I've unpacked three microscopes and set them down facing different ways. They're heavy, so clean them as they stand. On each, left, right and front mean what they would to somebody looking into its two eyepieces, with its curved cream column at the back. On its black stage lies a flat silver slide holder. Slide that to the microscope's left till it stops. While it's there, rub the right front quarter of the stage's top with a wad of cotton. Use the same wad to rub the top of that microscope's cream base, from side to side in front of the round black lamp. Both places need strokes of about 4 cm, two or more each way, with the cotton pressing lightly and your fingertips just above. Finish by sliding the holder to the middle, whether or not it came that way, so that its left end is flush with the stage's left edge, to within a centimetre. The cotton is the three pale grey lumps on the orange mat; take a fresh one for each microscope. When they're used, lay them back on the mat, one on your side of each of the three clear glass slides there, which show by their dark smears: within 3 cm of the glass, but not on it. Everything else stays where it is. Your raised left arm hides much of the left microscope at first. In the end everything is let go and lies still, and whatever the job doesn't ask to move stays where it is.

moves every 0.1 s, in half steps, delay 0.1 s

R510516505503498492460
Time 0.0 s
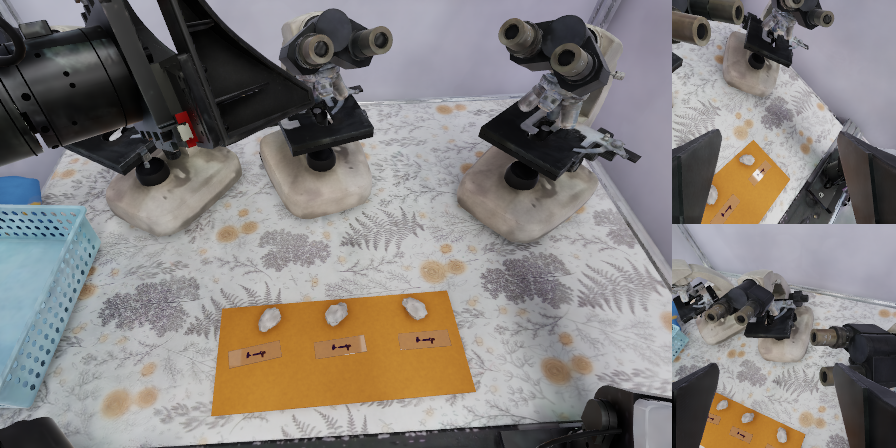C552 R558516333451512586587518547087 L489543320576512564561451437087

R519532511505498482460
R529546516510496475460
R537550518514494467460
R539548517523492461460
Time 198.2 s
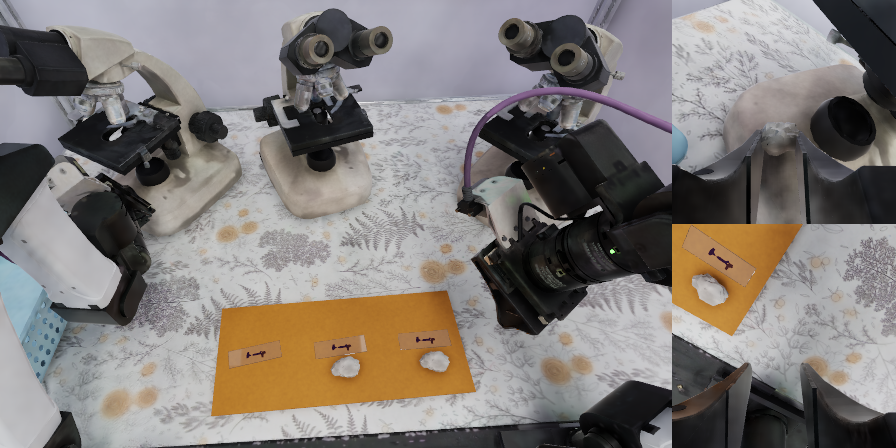C552 R555612307477591534576495565039 L407622366446506584577463552023

L534518474492502497490
L505520488492504497490
L472520504492506497490
L453518517492510497490
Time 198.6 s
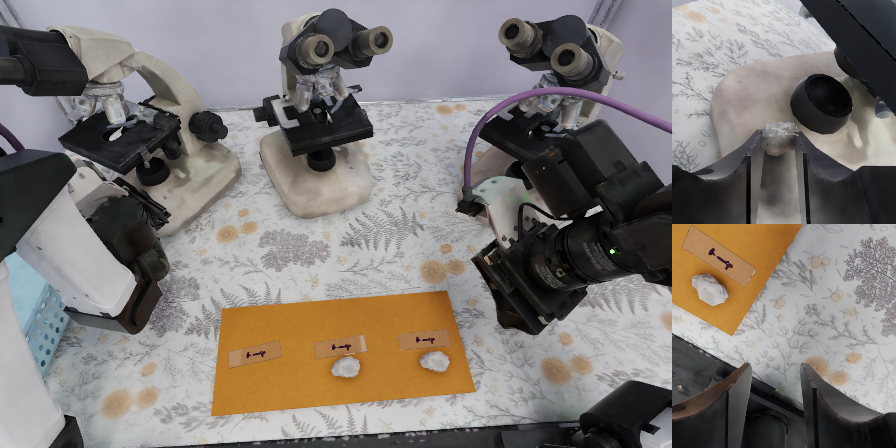C552 R555612307477591534576495565039 L411622365447506585578463551023

L446520523492510497490
L454520523492508497490
L499516512494510498490
L530512500496508500490
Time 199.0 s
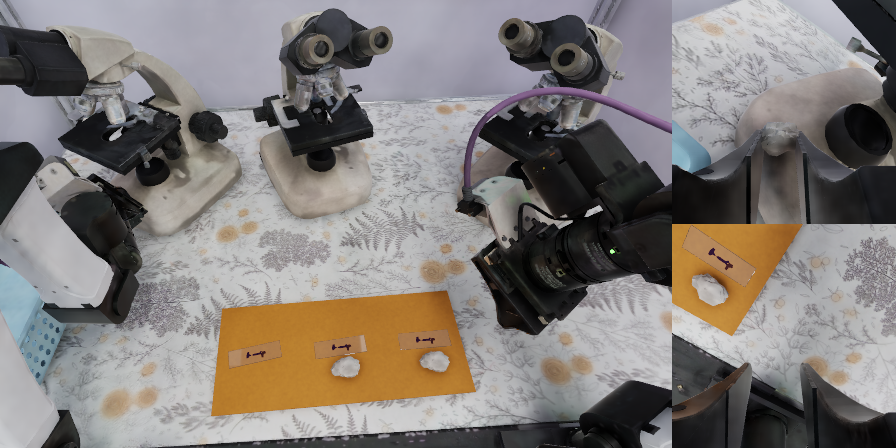C552 R555612307477591534576495565039 L400623368447508584577463552023

L557514482496504500490
L578512469
L581514463496502498490
L569516460494500498490
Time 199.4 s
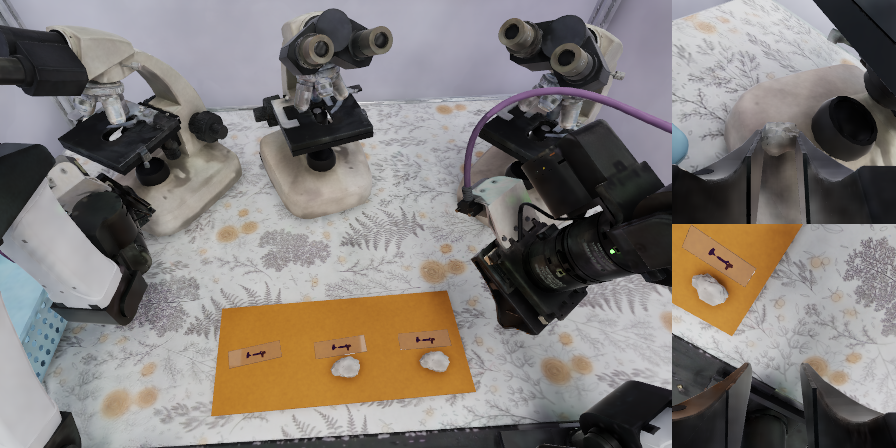C552 R555612307477591534576495565039 L406622367446506584577464552023

L534518476492502495490
L505518488492504495490
L474520506492508495490
L457518519492510495490
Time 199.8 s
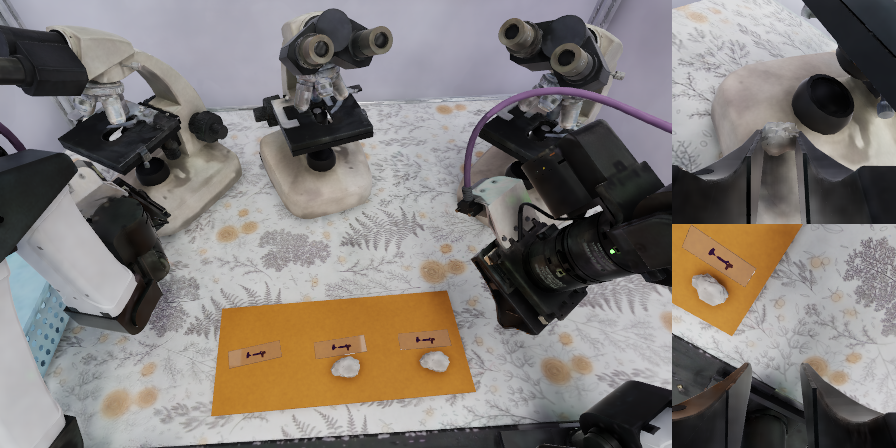C552 R555612307477591534576495565039 L411622365447505585578464551023

L448520523492510497490
L454520523492510497490
L497518510494510498490
L530514498496508498490
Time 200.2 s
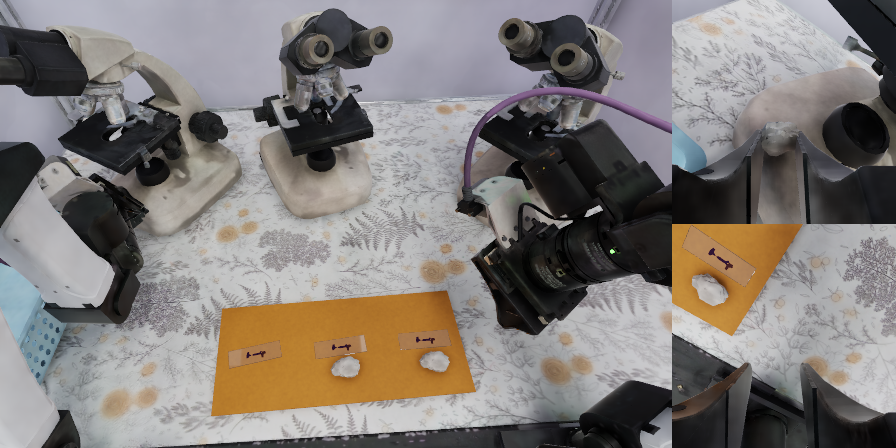C552 R555612307477591534576495565039 L401623368448507585578463551023

L557514482494504500490
L568514472494500500490
L566514470
L560518468494502498490
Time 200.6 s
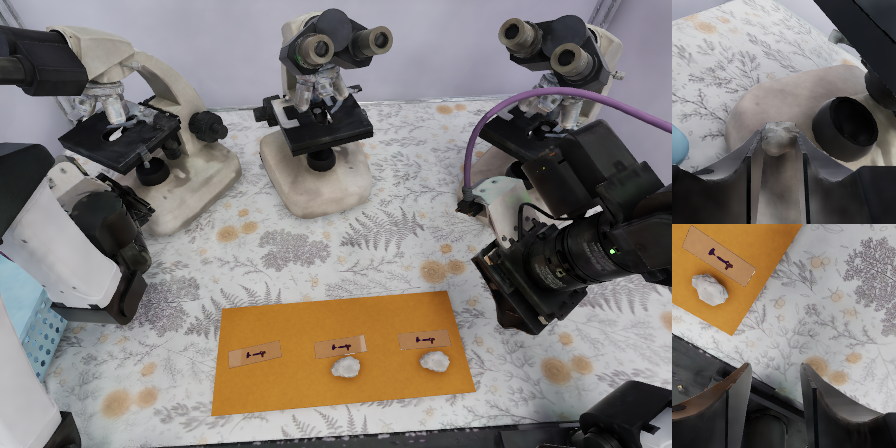C552 R555612307477591534576495565039 L406622367446506584577464552023

L552520467494502496490
L540520470494502496490
L530504476492504495490
L521488481492504495490
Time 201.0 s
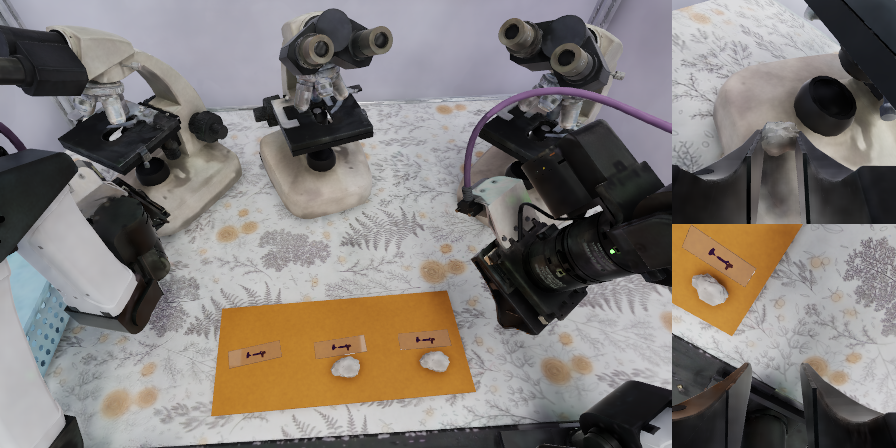C552 R555612307477591534576495565039 L411622364445506583577464553023

L521480481492504495490
L523474481496504496490
L521486483
L515502485
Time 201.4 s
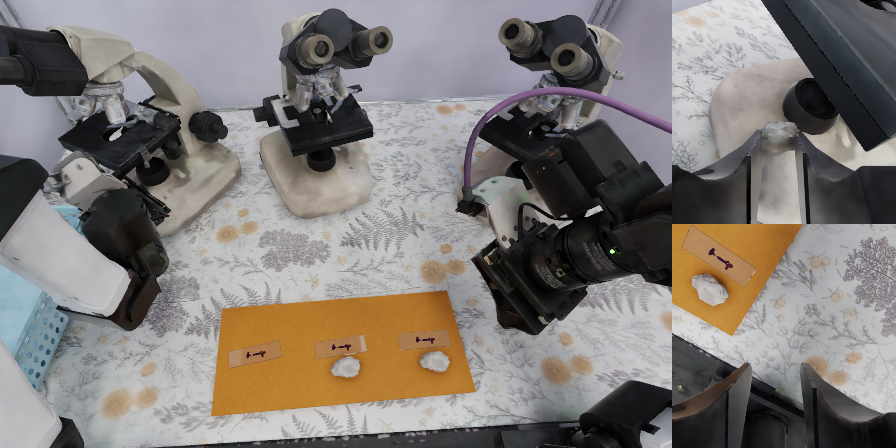C552 R555612307477591534576495565039 L413618364447507584578465552023

L509508485
L507506486
L507502486
L507500486
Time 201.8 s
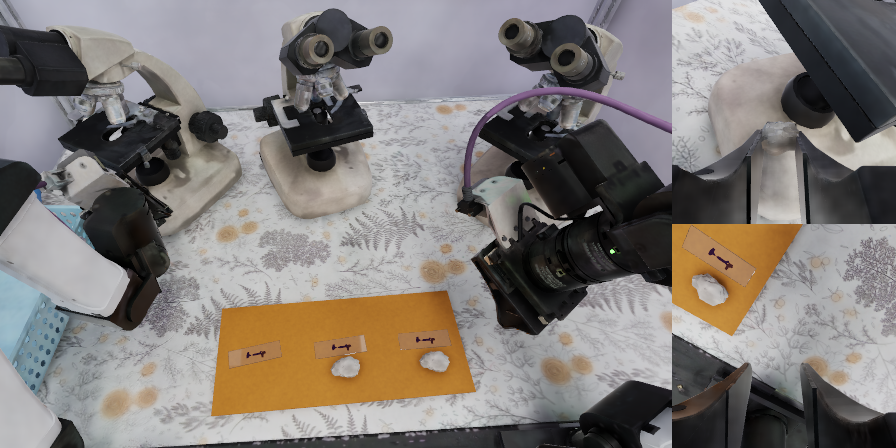C552 R555612307477591534576495565039 L414619363447509584578467553023

L507496490
L502492494504498496490
L500492498
hold
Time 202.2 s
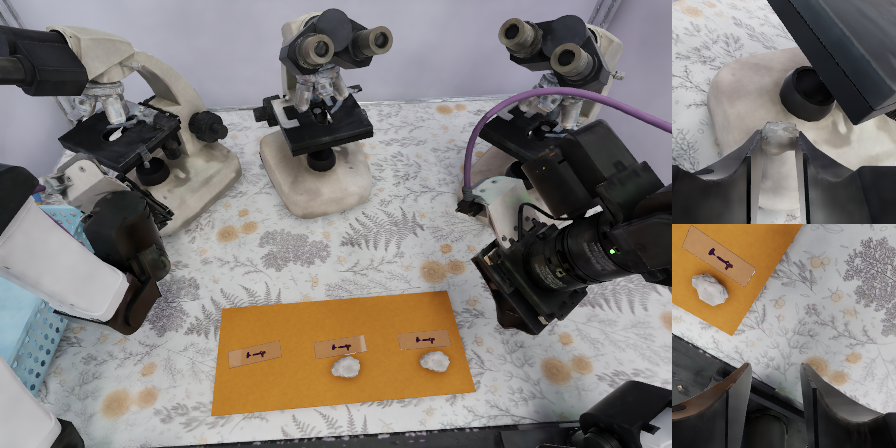C552 R555612307477591534576495565039 L415619362447509585578464552023

hold
hold
hold
hold
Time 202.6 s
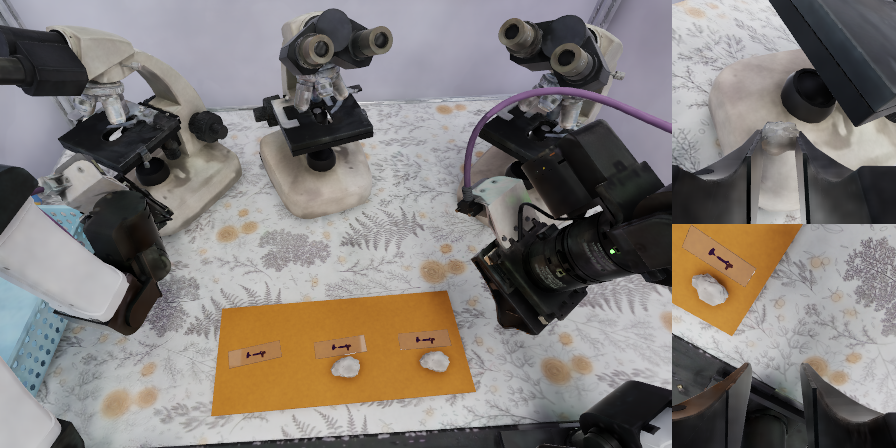C552 R555612307477591534576495565039 L414619362447509584577464553023

L507502490496506504490
L513500481490512507490
L520500475485518509490
L525496478483522513490
L529502482481524515490
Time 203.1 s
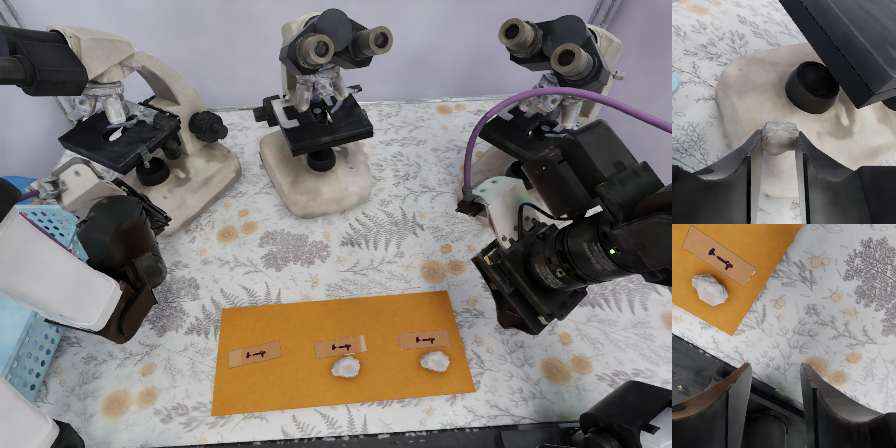C552 R555612307477591534576495565039 L416617358450510586579466551023

L531514480477526517490
L533520478473528518490
L534520476473528520490
L538520472471532522490
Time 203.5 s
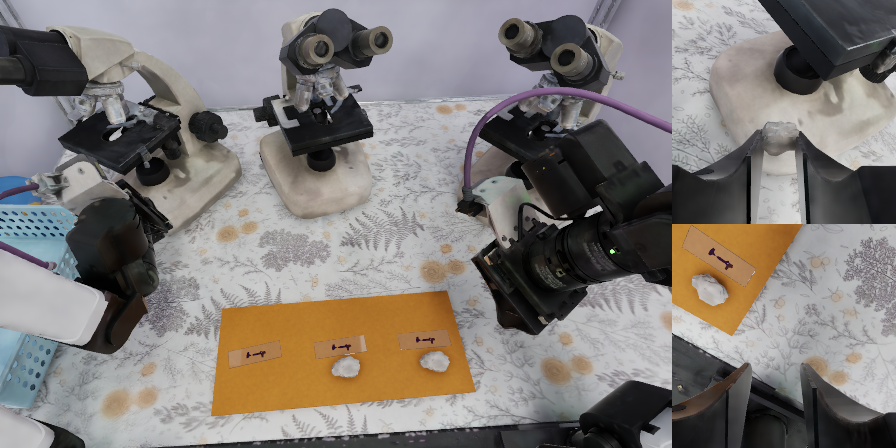C552 R555612307477591534576495565039 L420617355458515590586474544023

L540524468468534524490
L542528465464538526490
L545532461462540528490
L547536457460542530490
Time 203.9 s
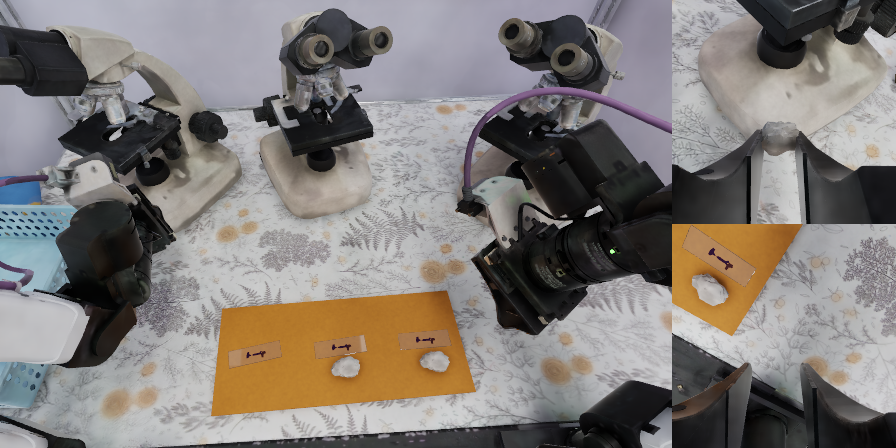C552 R555612307477591534576495565039 L424616351468520593592484535023

L549542453456544531490
L547546449454544533490
L547546447454546533490
L547542449456546533490
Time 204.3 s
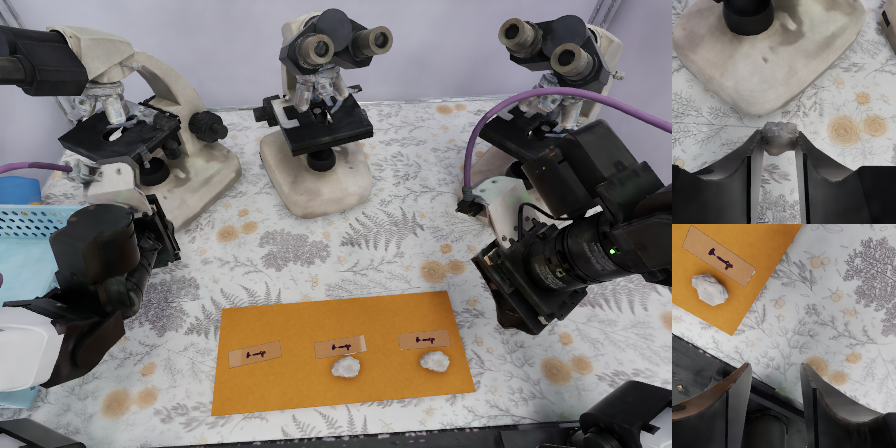C552 R555612307477591534576495565039 L432618344485533593599501516023

L547536451458546531490
L547528455460546530490
L549520457462546530490
L549516455462546528490
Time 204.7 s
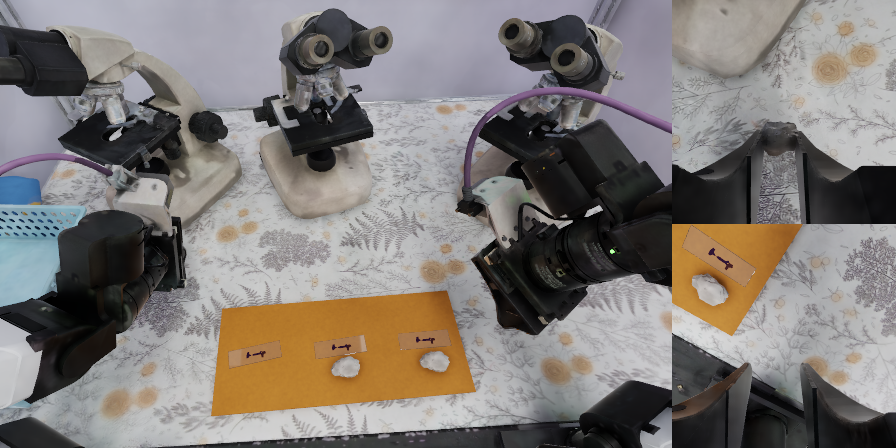C552 R555612307477591534576495565039 L438623337497548588599514495023

L549516453462546528490
L545514451462546528490
L543514449464546528490
L541512449464546526490
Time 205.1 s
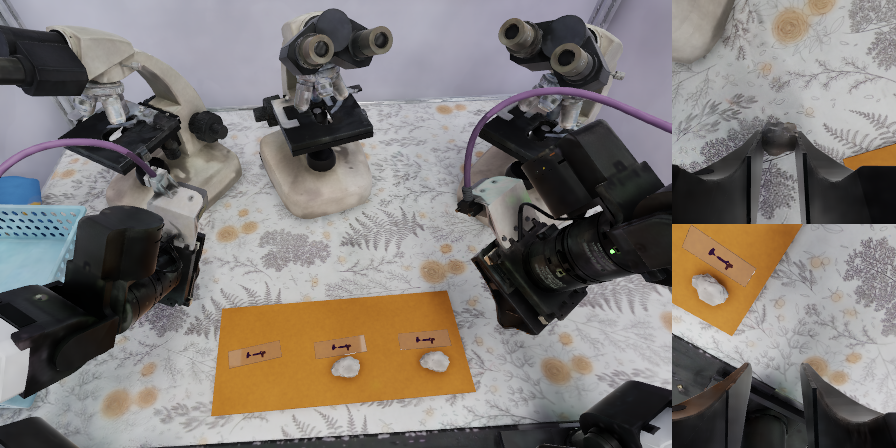C552 R555612307477591534576495565039 L444625331507561579594522475023

L541510447464546526490
L541508449464546526490
L543508447464546526490
L542514445462546526490
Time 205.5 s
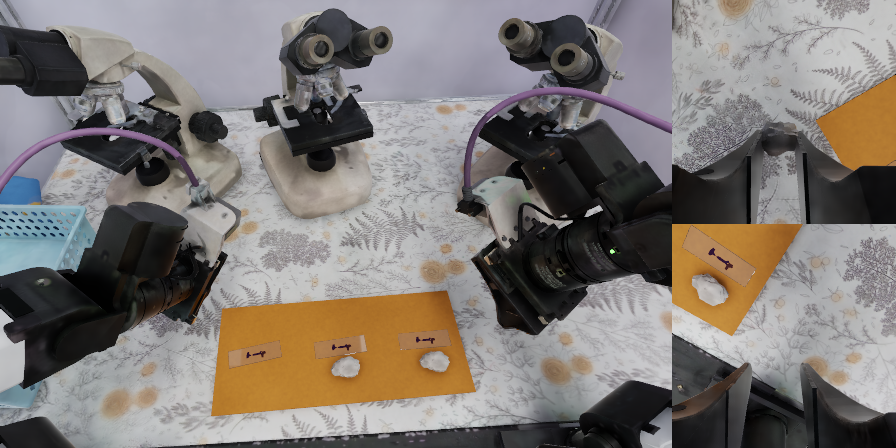C552 R555612307477591534576495565039 L452626323515574566583527451023

L538516442462544526490
L536514442462544526490
L536512442462544526490
L538510442462544526490
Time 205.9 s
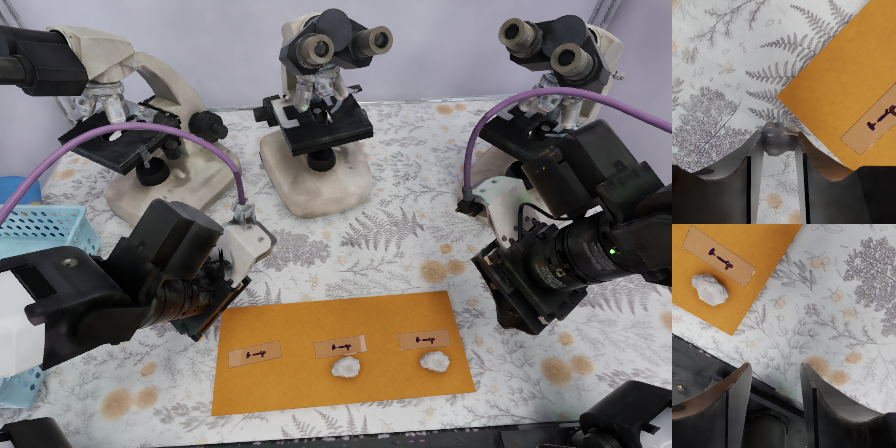C552 R555612307477591534576495565039 L457628315517585549568526432023

L536510442462544526490
L534508440462544526490
L534508440462544524490
L532508438462544524490
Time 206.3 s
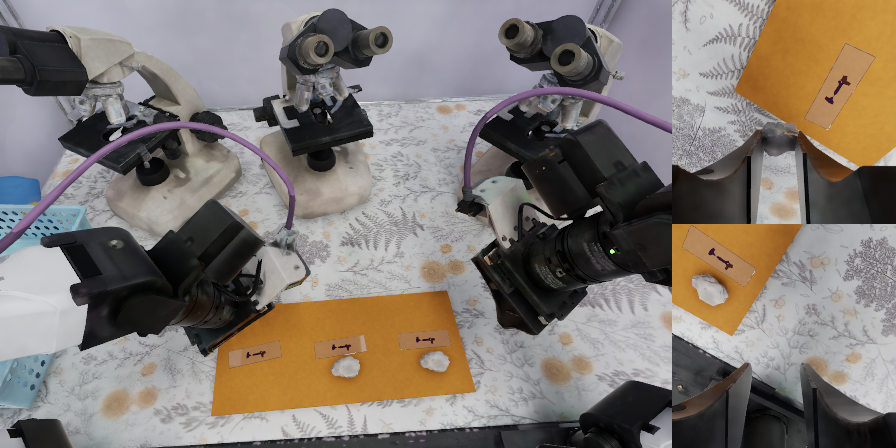C552 R555612307477591534576495565039 L463629307514593533550522416023

L532508438460544524490
L532508436460544526490
L530506436460544526490
L519504451469534518490
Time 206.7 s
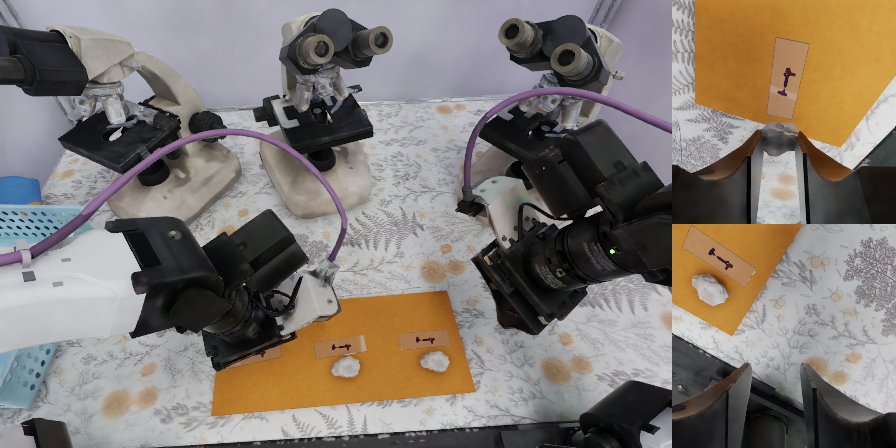C552 R555612307477591534576495565039 L469630300509598516530513406023

L509516460473524514490
L502524470479518511490
L506530474481516511490
L507524478484514507490
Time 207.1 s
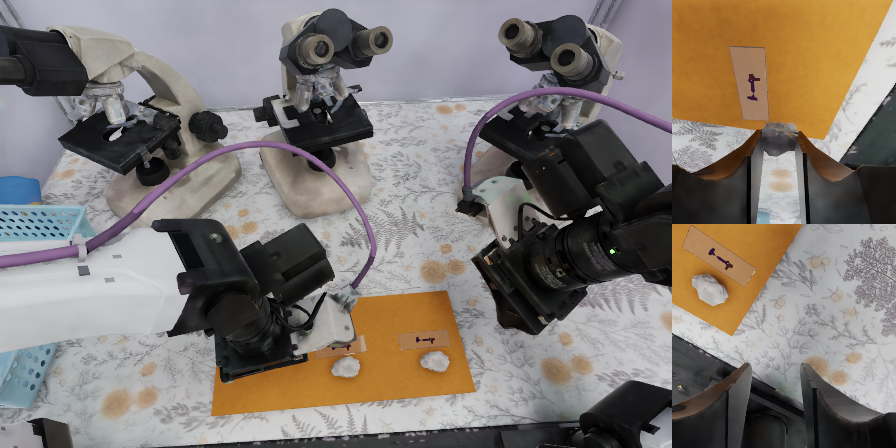C552 R555612307477591534576495565039 L470632296505600509522508403023

L505522486488510503490
L507520490490506501490
L505524492492506501490
L501526490490506501490
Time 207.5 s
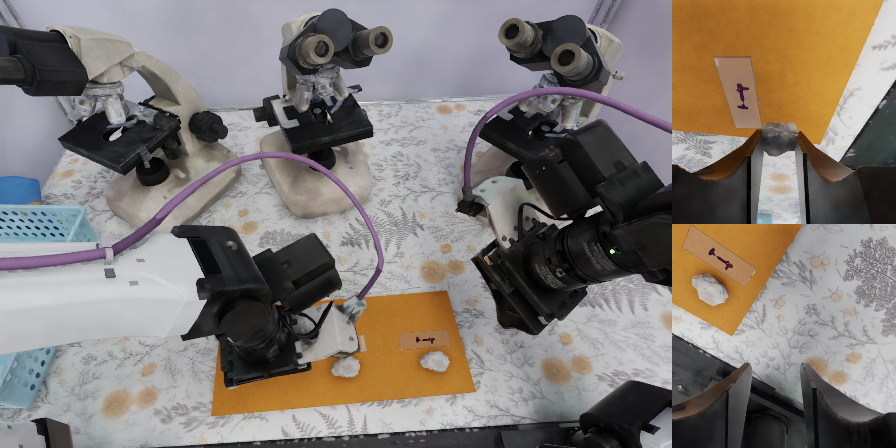C552 R555612307477591534576495565039 L471635295503600507519506402023

L499528488490504503490
L499530488490504503490
L499528488490504503490
L497524488490504503490
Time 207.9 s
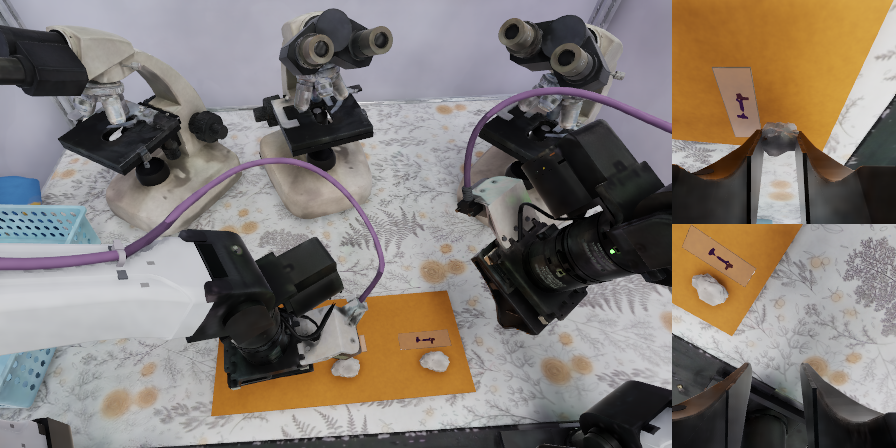C552 R555612307477591534576495565039 L471637295503600507519506402023

L497518488490504503490
L499514488490504501490
L497514488490504503490
L495514486490504503490
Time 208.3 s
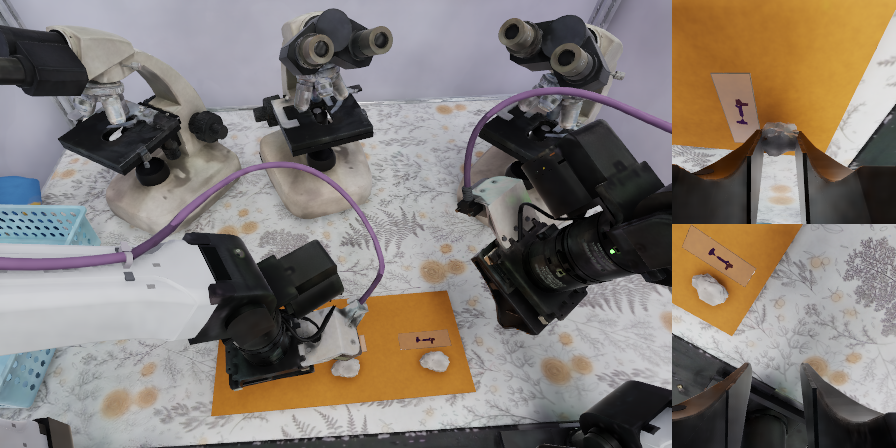C552 R555612307477591534576495565039 L472638295504600506519505402023

L495512488492504503490
L495508492494504502490
L498502496
hold
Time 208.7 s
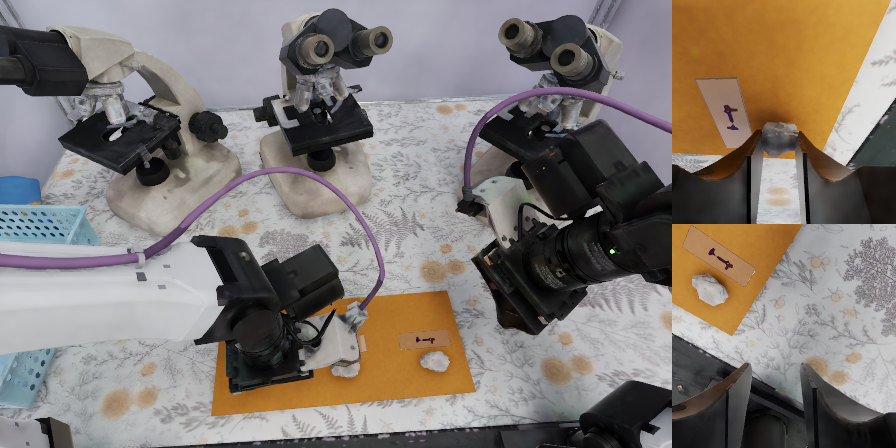C552 R555612307477591534576495565039 L471639294503600503517502402023

hold
hold
hold
L498500500500498502516
L498500500500498502516
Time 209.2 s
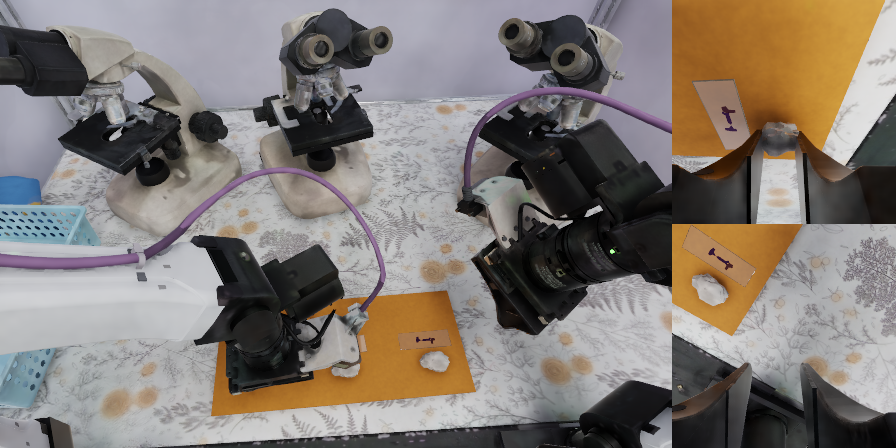C552 R555612307477591534576495565039 L471639294503600502517502401023

L498500500500498502515
hold
hold
hold
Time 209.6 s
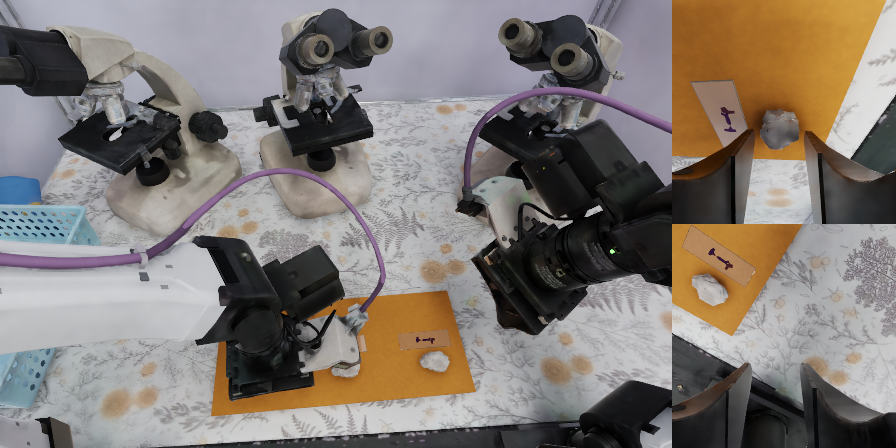C552 R555612307477591534576495565039 L471640293503600502517501401038

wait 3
L502478502
L502458502
L502438504
L506426504
L502438504
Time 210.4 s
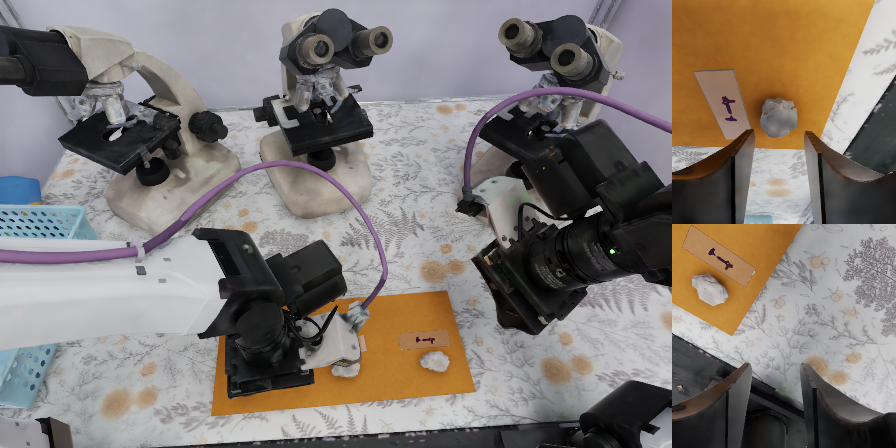C552 R555612307477591534576495565039 L472635294501600501517501401038

L498458500
L494478500
L498486500
L502486504
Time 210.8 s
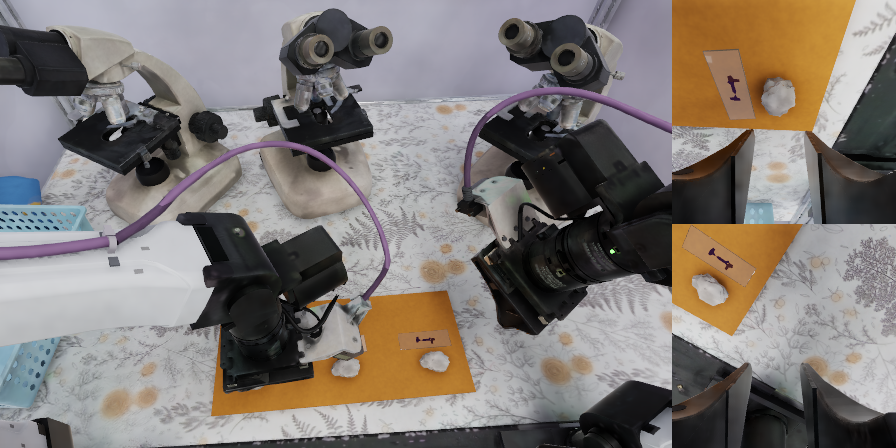C552 R555612307477591534576495565039 L471631293501600501517501401038

L504486504504500496500
L506486506504500494500
L506488506504500494500
L506492504
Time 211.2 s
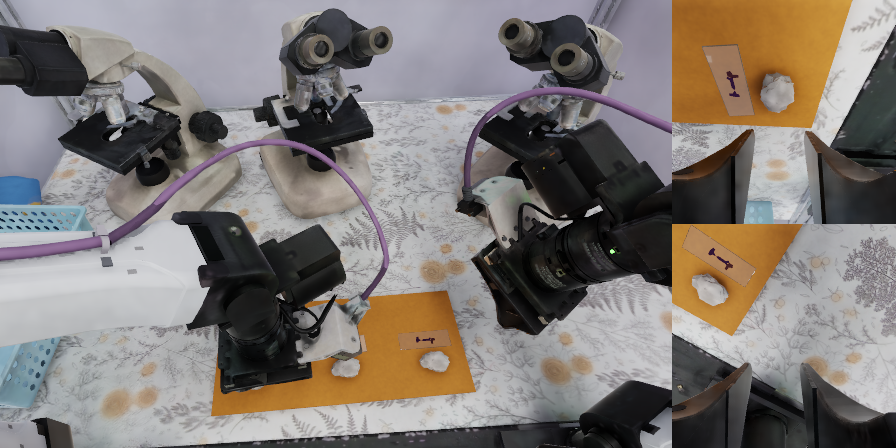C552 R555612307477591534576495565039 L471630293502600502517501401038

L504498502
hold
hold
hold
L481490521507494488461
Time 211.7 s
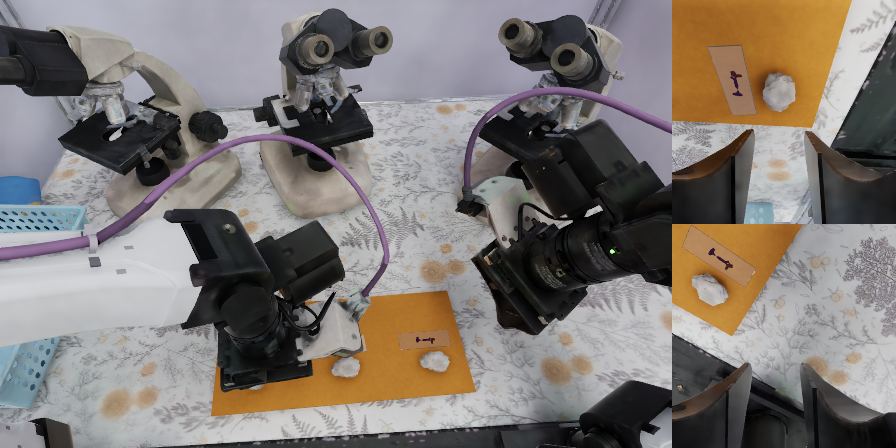C552 R555612307477591534576495565039 L471629293503600502517502401038

L461478540512486477461
L460480535511488479473
L452480537514486475500
L454486535512490475500
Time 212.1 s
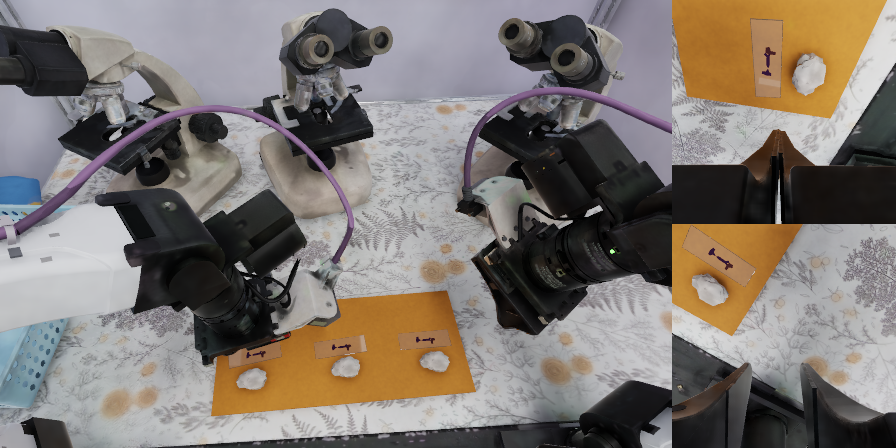C552 R555612307477591534576495565039 L466624300513599511527507404000

L456496527507492478500
L452486537510488477500
L456480537512490475500
L466490528507494478500
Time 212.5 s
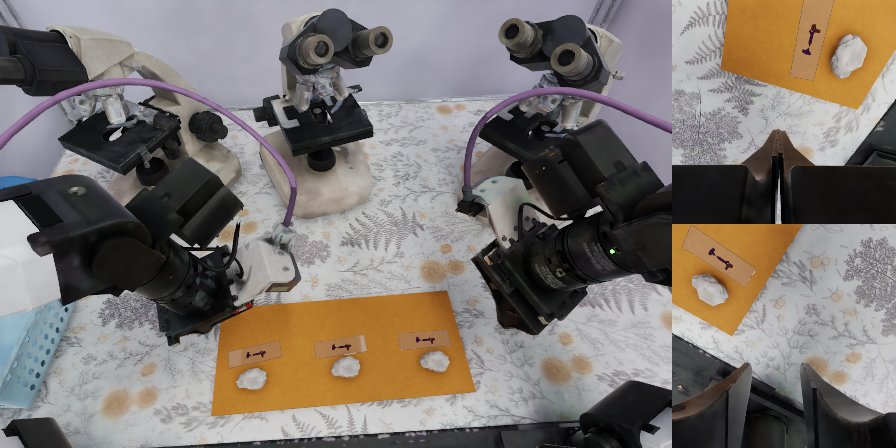C552 R555612307477591534576495565039 L458619306522596519538510408000

L458486531511490479500
L458484529513492479500
L466490524509494481500
L460482530515492481500
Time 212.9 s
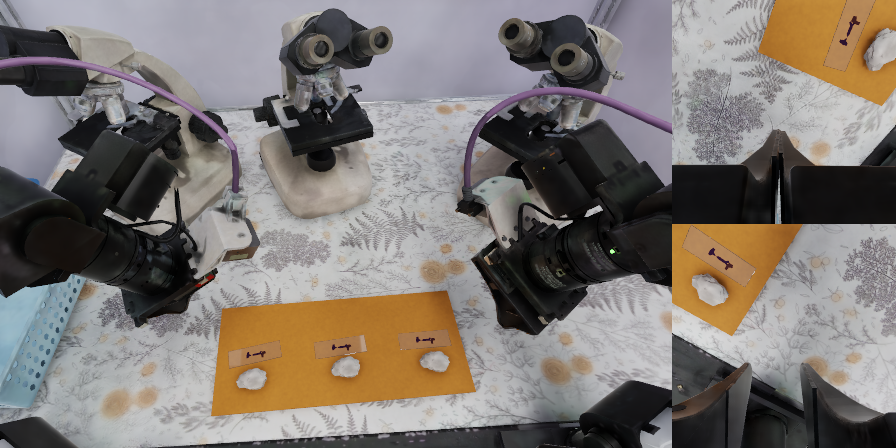C552 R555612307477591534576495565039 L450615311527592528548512413000

L462480530515492481500
L470484526513496483500
L458474531519490483500
L454466535523490481500
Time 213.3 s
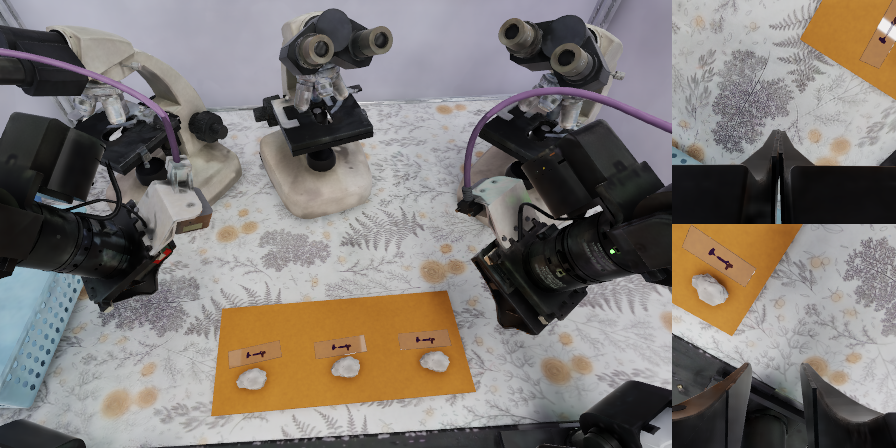C552 R555612307477591534576495565039 L441611315530588538558515420000

L439452544529484480500
L429440552535478482500
L428428556539480484500
L426416559543480487500
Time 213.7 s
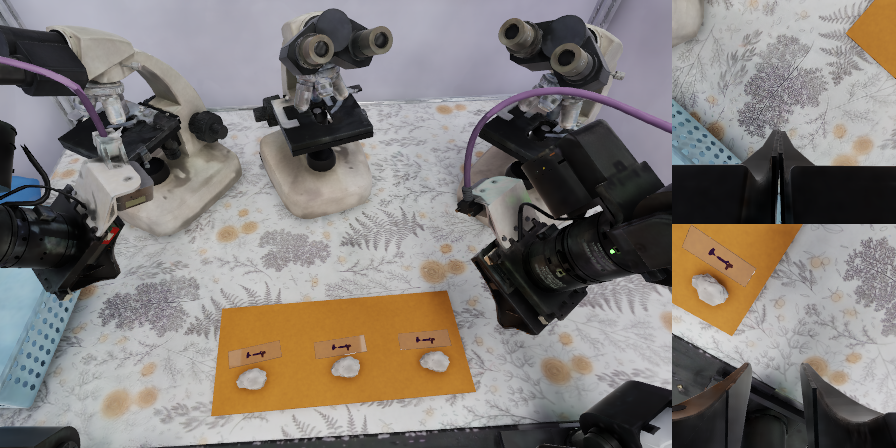C552 R555612307477591534576495565039 L427604320528580553573519434000

L418408561547480489500
L412404561547480491500
L408402562547480493500
L404398564547480493500
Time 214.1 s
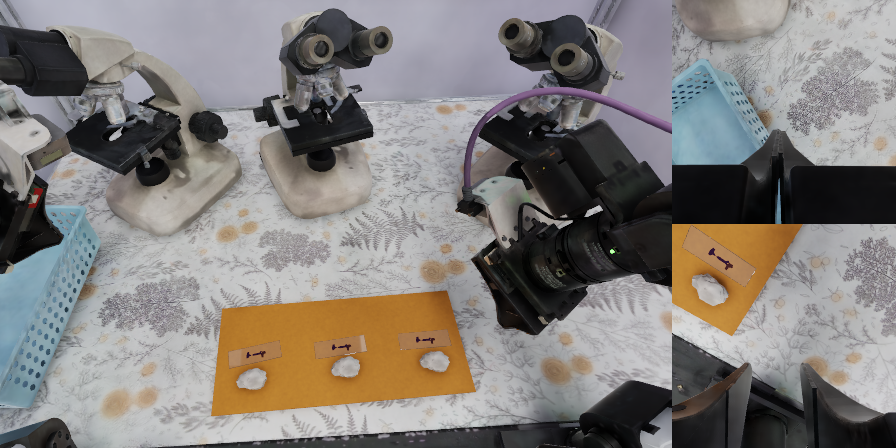C552 R555612307477591534576495565039 L413593325519569570584525452000

L399400570545480493500
L397402572545480493500
L409412572541484491500
L421420571537488488500
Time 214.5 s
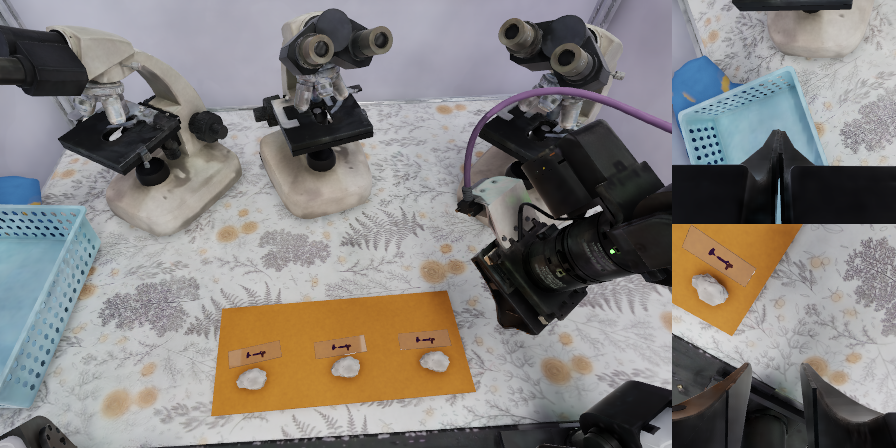C552 R555612307477591534576495565039 L396580332508556583591530471000

L432428568533490486500
L452444555527496490500
L454450559525496488500
L452454567525498486500
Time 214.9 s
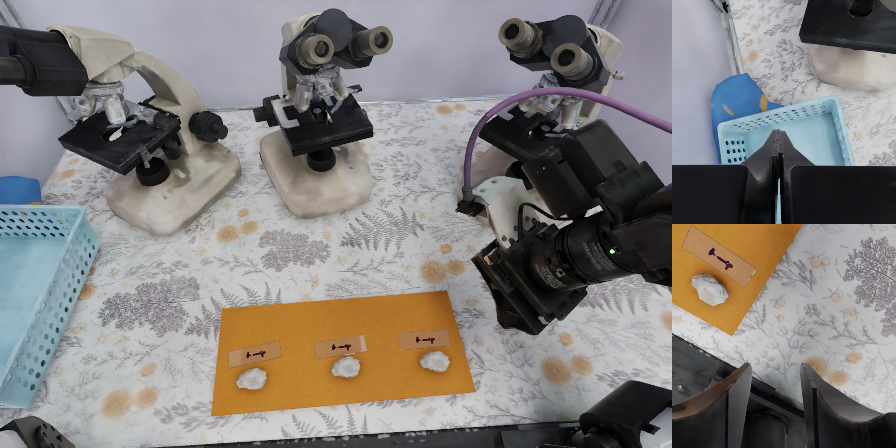C552 R555612307477591534576495565039 L385571340503545589595528483000

L441450578525496482500
L450460565521496485500
L459466572521498481500
L467468580521502479500
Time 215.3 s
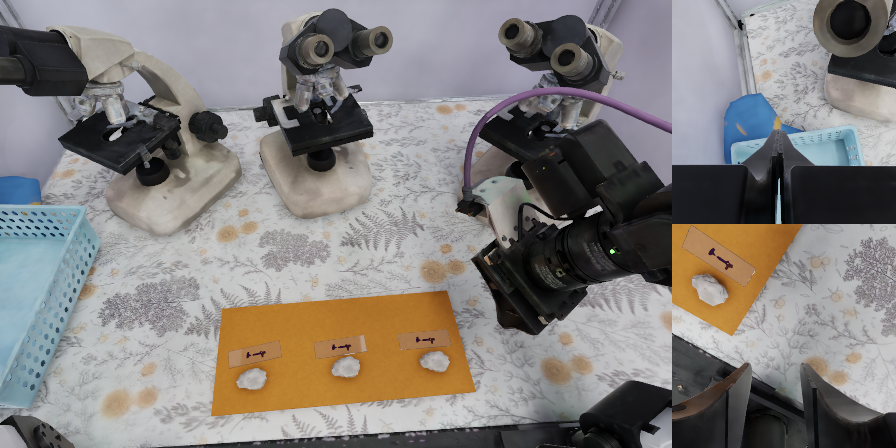C552 R555612307477591534576495565039 L377568348502540592597520489000

L462468596524502473500
L471478578519504479500
L483488579517506477500
L495490586516510475500
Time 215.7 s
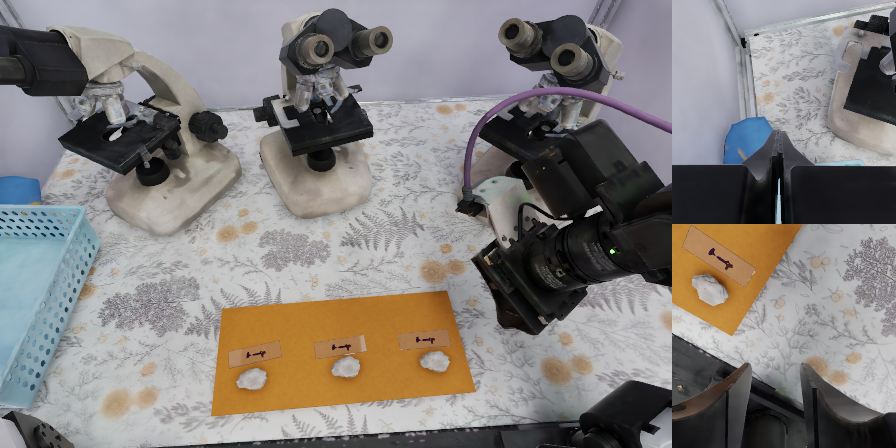C552 R555612307477591534576495565039 L371568358504535594599509493000

L497490604518512473500
L502496586516512477500
L513508581512512475500
L521508581510514475500
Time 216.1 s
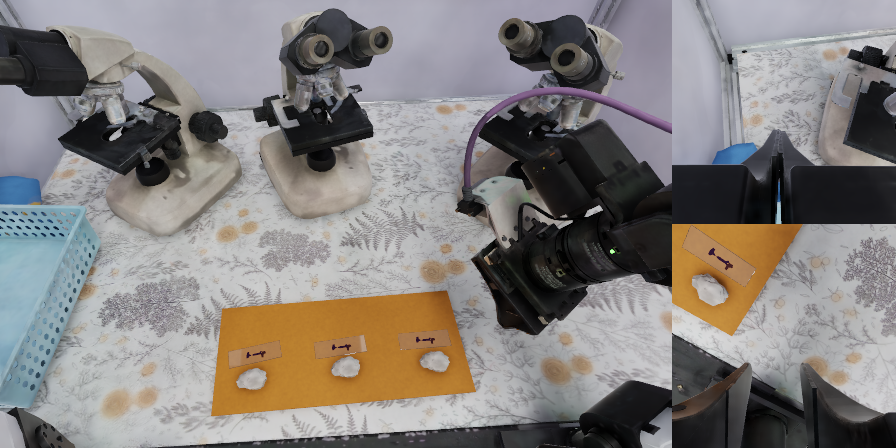C552 R555612307477591534576495565039 L370570370510532594600496491000

L524508596512516473500
L523510580509516479500
L527524574506516476500
L534526570504516474500
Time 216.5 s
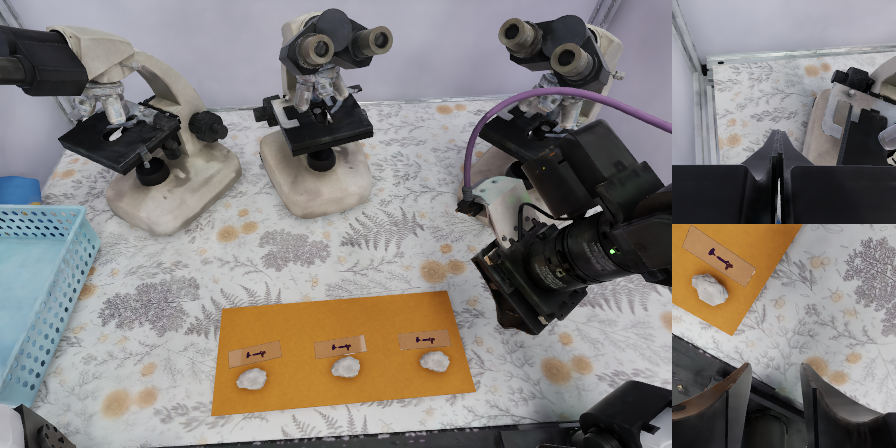C552 R555612307477591534576495565039 L372574381517530594598483487000

L539526583506520472500
L536522564505518478500
L538534561501518478500
L540536557500520476500
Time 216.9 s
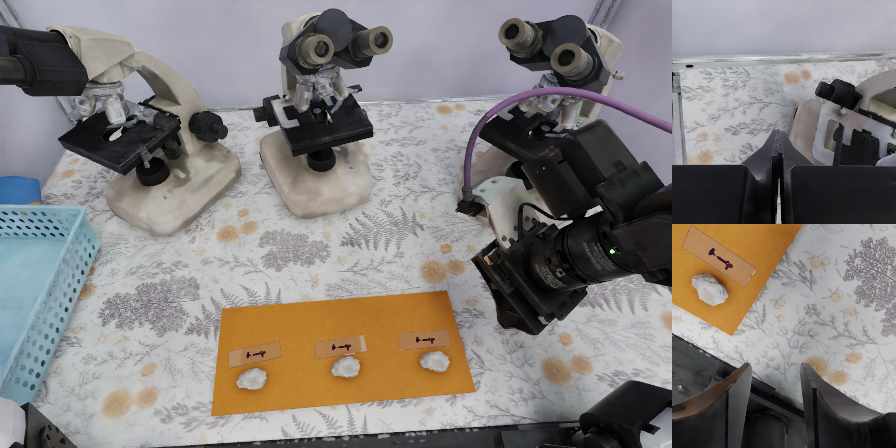C552 R555612307477591534576495565039 L376579389525529592594472483000

L546536563500522476500
L552552561496526472500
L551560549494524472500
L546552539494524476500
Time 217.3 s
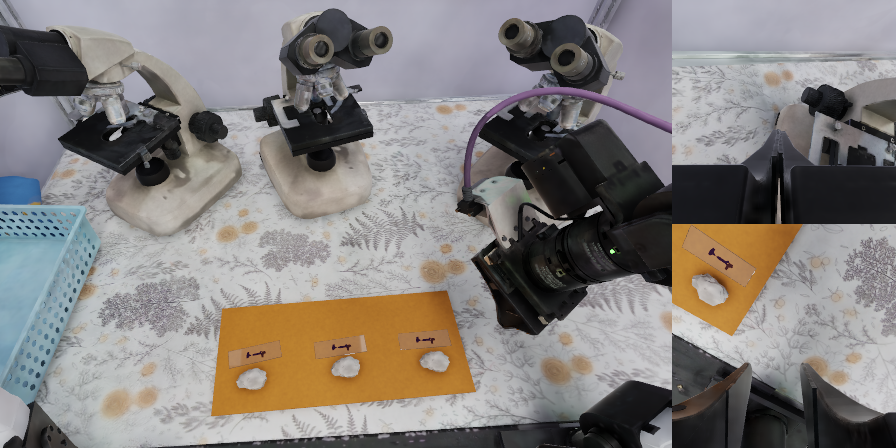C552 R555612307477591534576495565039 L381586397535529589589460478000

L536536528497520480500
L533524522499520484500
L531524514499518484500
L529526512499518486500
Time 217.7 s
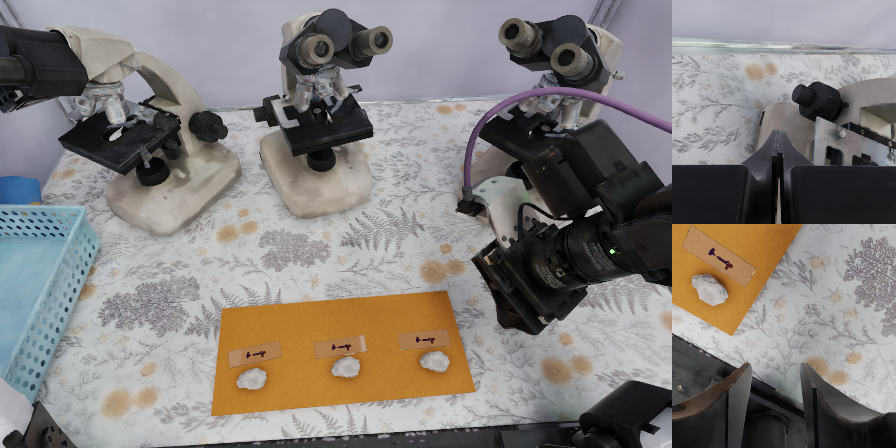C552 R555612307477591534576495565039 L385593401544529585583450474000

L527530510497518486500
L525528510497516488500
L526526508497516488500
L526526506497516488500
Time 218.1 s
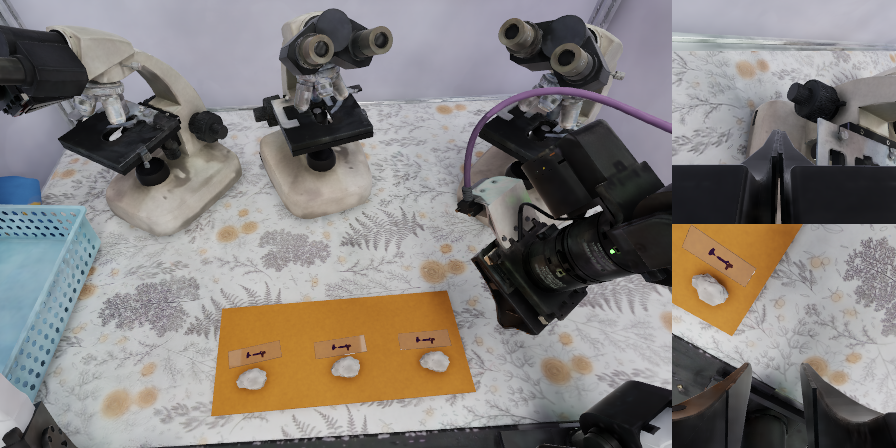C552 R555612307477591534576495565039 L386596402548528583579446473000

L526528506497516488500
L524526506497514490500
L522522503499512492500
L520514501498510494500
